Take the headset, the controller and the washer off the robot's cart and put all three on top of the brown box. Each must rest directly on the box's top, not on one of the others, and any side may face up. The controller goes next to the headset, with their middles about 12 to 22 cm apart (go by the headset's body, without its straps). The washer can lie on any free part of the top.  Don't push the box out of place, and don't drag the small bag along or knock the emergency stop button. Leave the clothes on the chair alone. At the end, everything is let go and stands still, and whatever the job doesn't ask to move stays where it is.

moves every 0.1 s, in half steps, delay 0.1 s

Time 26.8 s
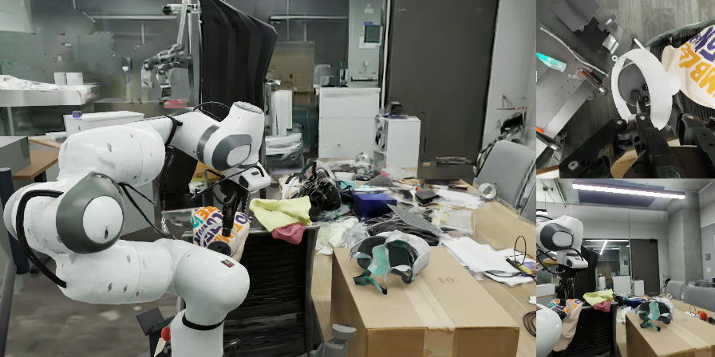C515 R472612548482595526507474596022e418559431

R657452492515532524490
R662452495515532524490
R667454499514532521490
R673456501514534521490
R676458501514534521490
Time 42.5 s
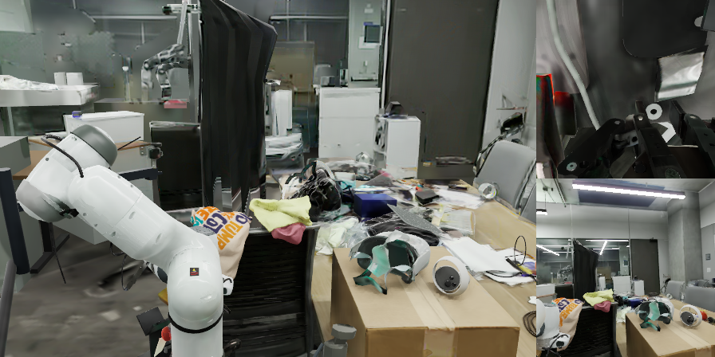C515 R448701555496600502429496571021e397557488

R504478498
R506468495
R509458492496502495500
R507448488495502496500
R503442487494502498500
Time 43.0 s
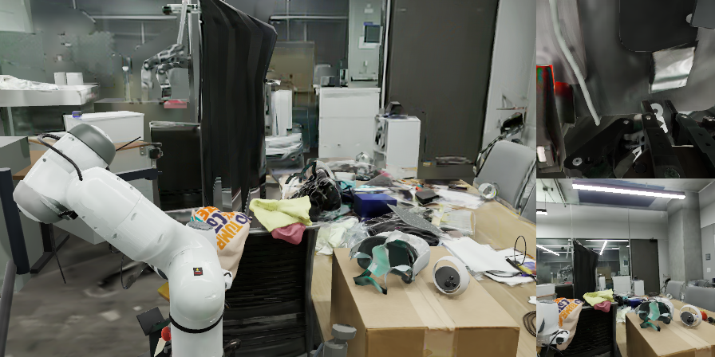C515 R448698557497600504429495570013e397556485

R498458483493504500500
R495476481494504501500
R496492479493504502500
R499496482493504500500
R502498484493504500500
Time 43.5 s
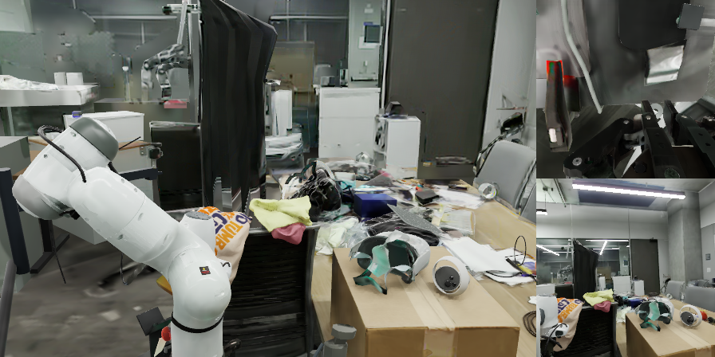C515 R448691557498600504429496570013e401552479

R501496486494502501500
R498498489
R499498492
R498500496
hold
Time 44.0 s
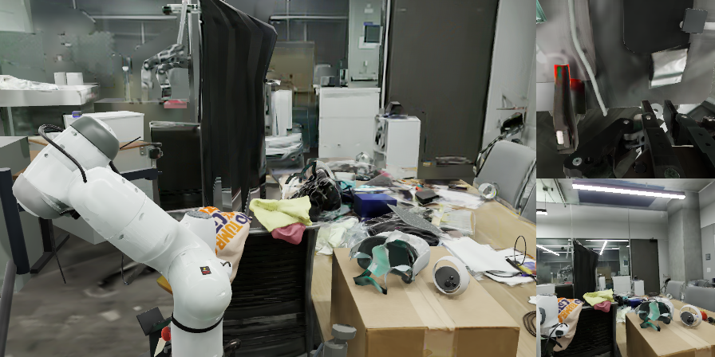C515 R448691555498600502429497571013e401552478

hold
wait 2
R508478499498500499500
R517456498
R538422489498502496500
R555400481
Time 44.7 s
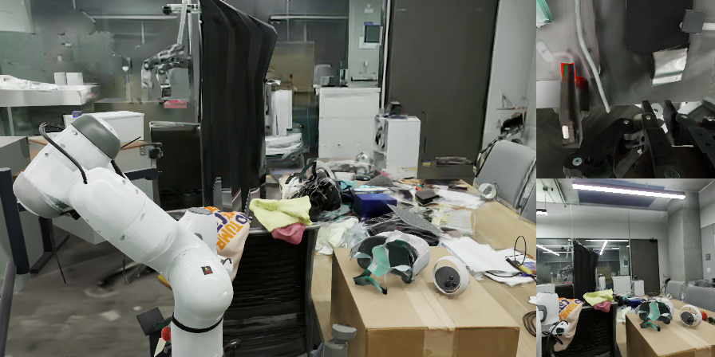C515 R450687555498600500429499571013e402551475

R579390469
R596388460502504494500
R608390454503506492500
R614390453505506494500
R619394453505504494500
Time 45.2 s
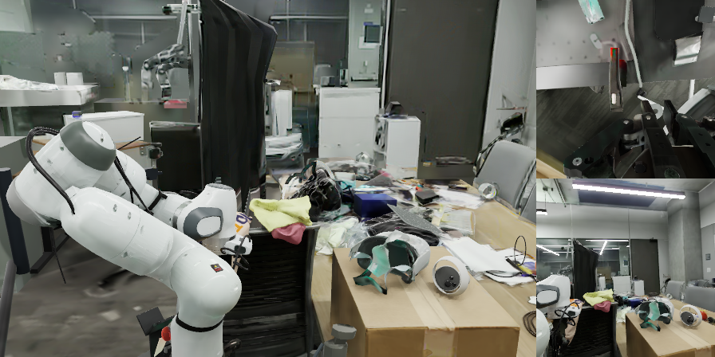C515 R464669548497600497432500573013e404552463

R622398449506502495500
R615412454506504495500
R606426457506506495500
R595436462504508495500
R568452474504504495500
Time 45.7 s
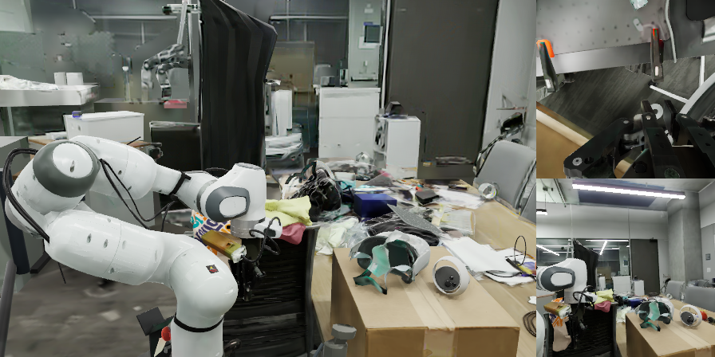C515 R483654538498600499436500577013e398558462

R567454475504504495500e472518559
R571452476504506495500e479510567
R583448470501508496500
R568454477501504496500
R571454476502504497500
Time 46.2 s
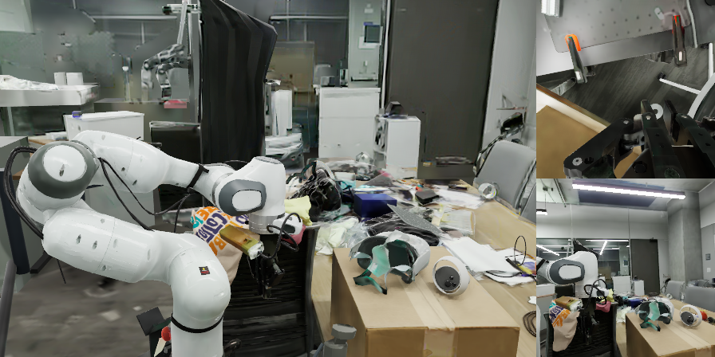C515 R496648531499600499442500581013e396558471

R574456476501506498500
R582454472501506498500
R567462481
R573462480503504500500
R579462479503504500500
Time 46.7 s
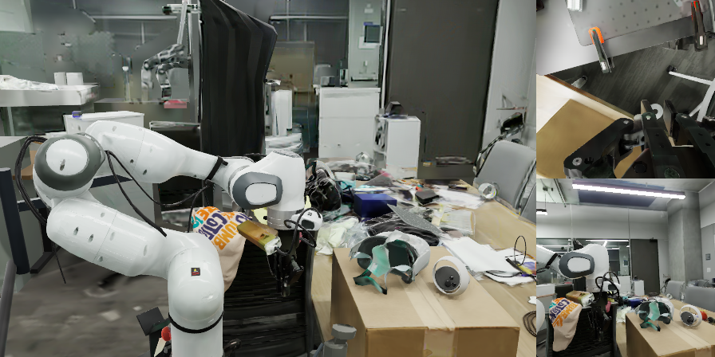C515 R506643524500600499446501584013e398555480

R592458475503506500500
R579464482
R586464483504504498500
R592466482502504497500
R603462478501506496500
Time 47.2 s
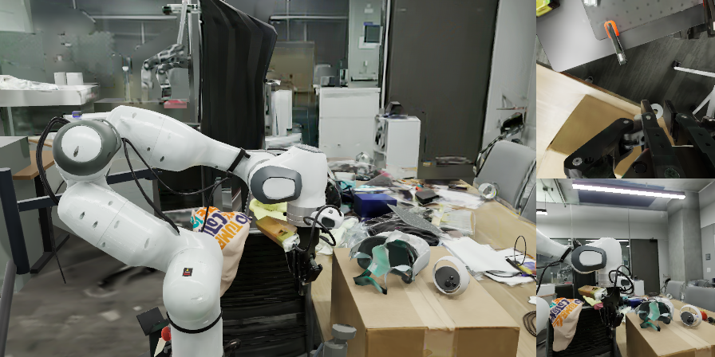C515 R518639517498600499452500588013e406548490

R585468484
R592470485502504497500
R598470484502506497500
R609468480502508497500
R591472486502504497500
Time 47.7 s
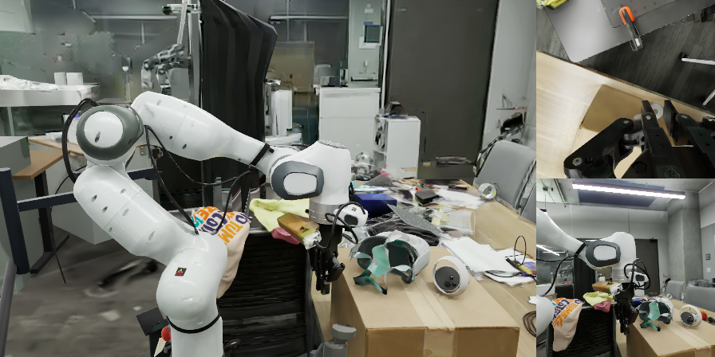C515 R529636513499600498458501591013e416541495

R596476490502508497500
R602480492504510495500
R613480490502514494500
R596482496501512496500
R601486499501512496500
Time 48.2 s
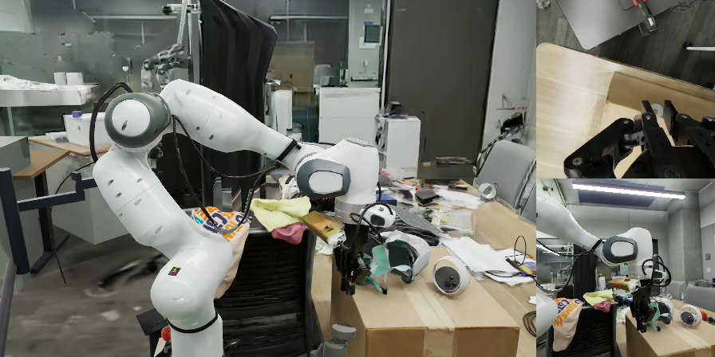C515 R545633507499600499466500594013e431534497

R606488503501512496500
R616490503501514496500
R596490506501510496500
R596506513501510496500
R589518518501510496500
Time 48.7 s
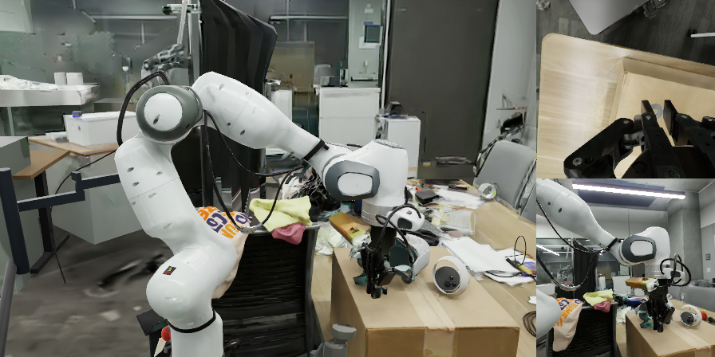C515 R559634504498600500474500596013e447530496

R576516523501508496500
R559522528501504496500
R547522528502502494500
R538522526500500493500
R531512521500500493500
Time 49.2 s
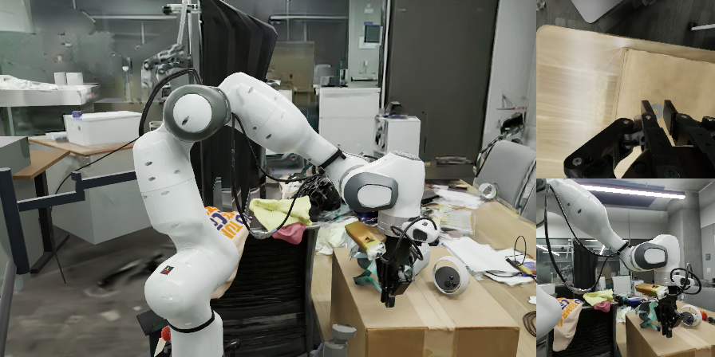C515 R566641506497600500478499598013e460528493

R527508518500500493500
R525504514499500492500
R524504511499500492500
R523500510499498492500
R521502509499498492500
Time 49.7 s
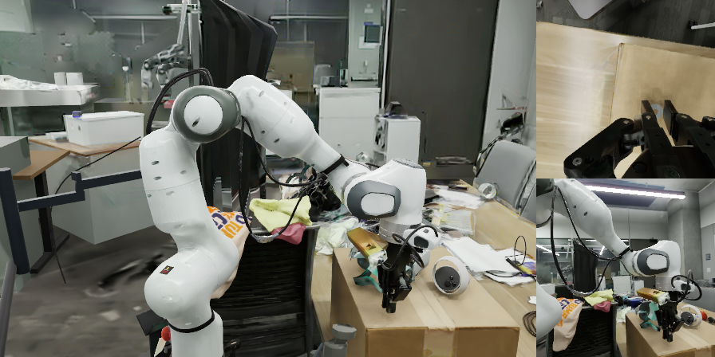C515 R567645508496600500478499598013e464528491

R520504507499500492500
R520506507499500492500
R517504508499500492500
R517498508499500492500
R518494506499500492500
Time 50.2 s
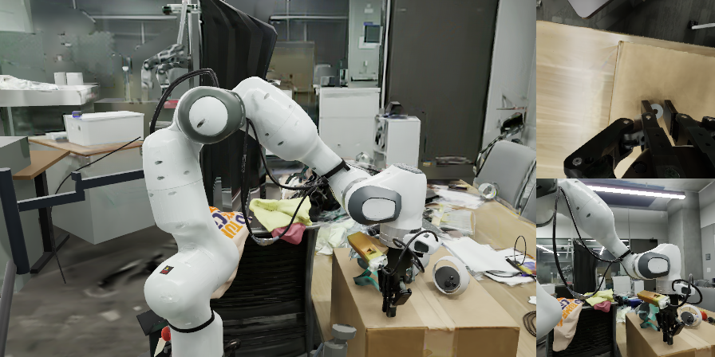C515 R568648508496600500478499598013e466528490

R518490506500500490500
R518488506500498490500
R518488506499498492500
R514488505500498493500
R508488503
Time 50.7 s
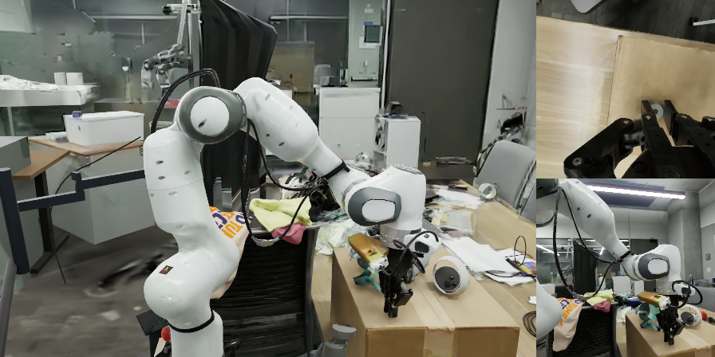C515 R569648508498600500478499598013e466528490

R504490501
R502490501
R499494502
R499496502
hold
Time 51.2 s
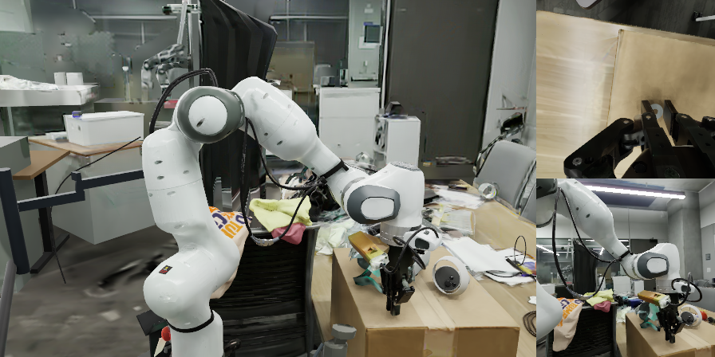C515 R570646508501600499478501597013e465528491

R496502502
R496502502
R497502500
R497502500
R496502499
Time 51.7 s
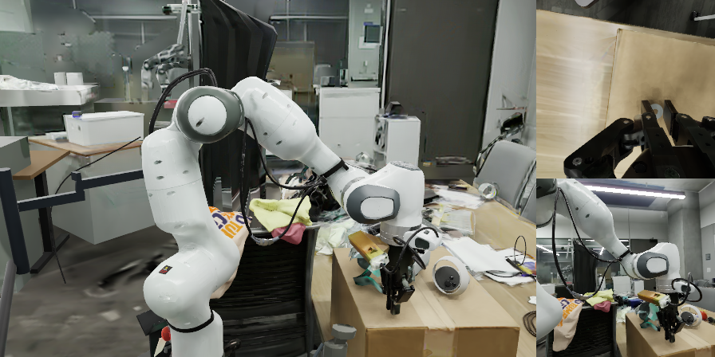C515 R570646509501600500477500597013e465528491

hold
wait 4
R500500500499500502517
R500500500499500502517
R500500500499500502513
hold
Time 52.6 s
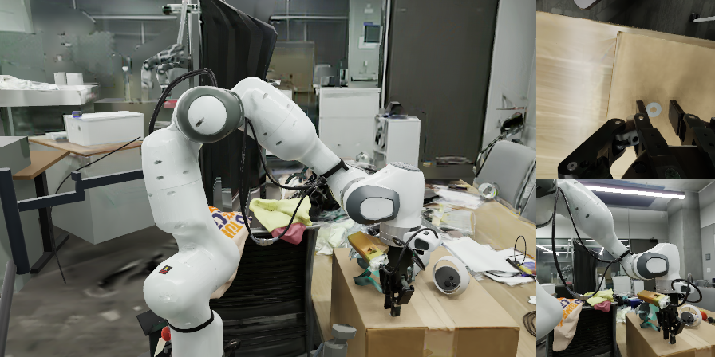C515 R570647509500600500477500597027e465528491

hold
hold
R504498501
R504498501
R504498501
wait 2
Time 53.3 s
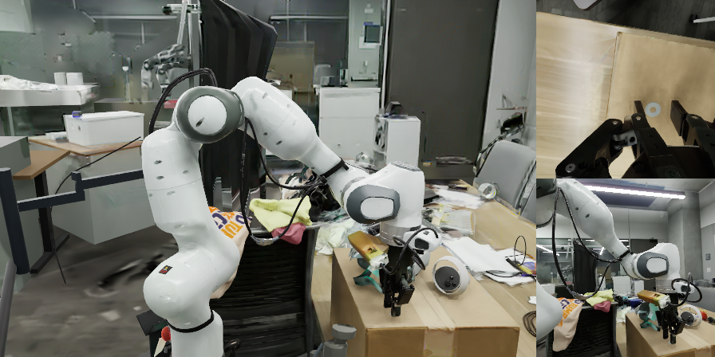C515 R570646509500600500477500597028e465528491

R501484498
R501466498
R501444488500502500540
R500426477500502497540
R499408459500502497540
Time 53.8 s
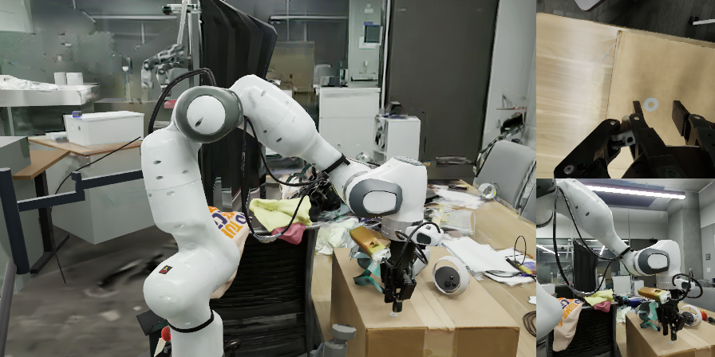C515 R570642509499600500477500597036e464528492

R496398449502500497539
R494410455502500497531
R494426465504500498522
R493456482504498498513
R494478495506498499500
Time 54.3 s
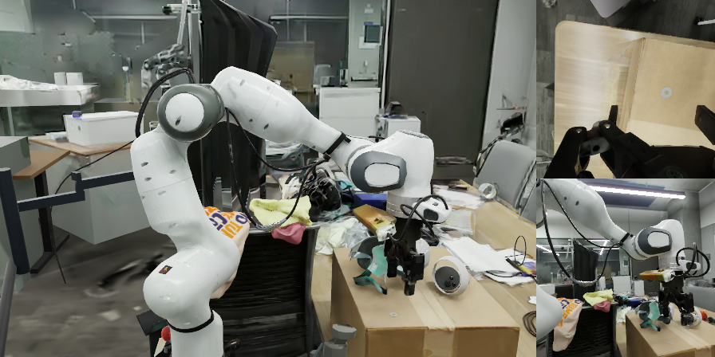C515 R571627500499600497479503598078e457528494

R493492502507498498500
R495498504507498498500
R495498504507498498500
R495498504507498498500
R494498501
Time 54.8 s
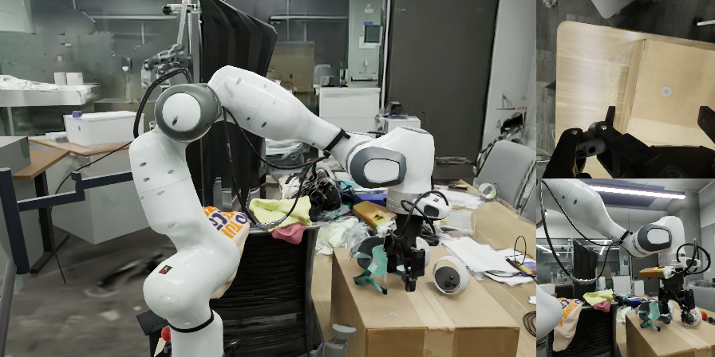C515 R571625500499600498478502598080e456528494

R496500499
R496502499
R496502499
hold
hold
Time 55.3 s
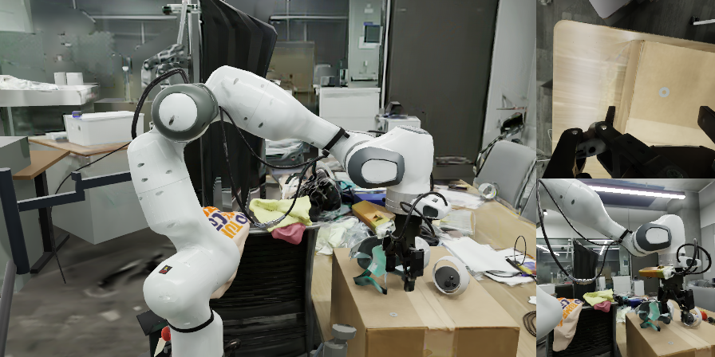C515 R570625500500600500478500597080e455529494

hold
R503502502
R505502504
R505502504
R505502504
R503502502
R503502502
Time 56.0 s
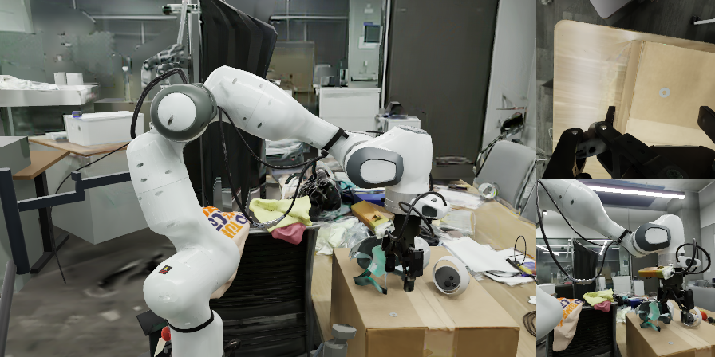C515 R570625500500600500478500597080e454529495

hold
hold
hold
hold
hold
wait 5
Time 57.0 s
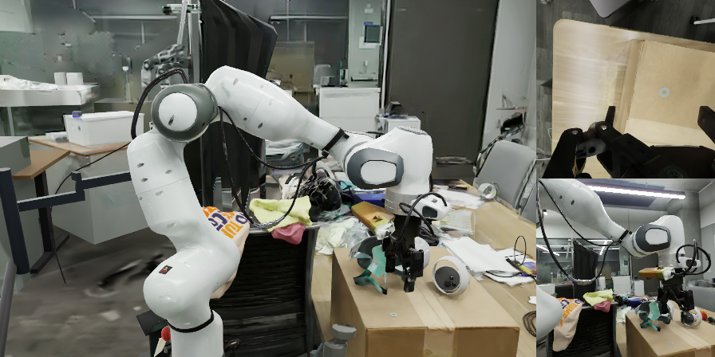C515 R570626500500600500477500597080e454529494

hold
hold
hold
hold
hold
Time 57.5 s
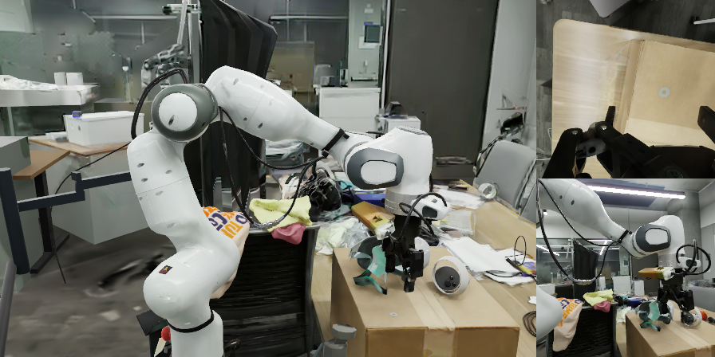C515 R570626500500600500477500597080e454529494

done
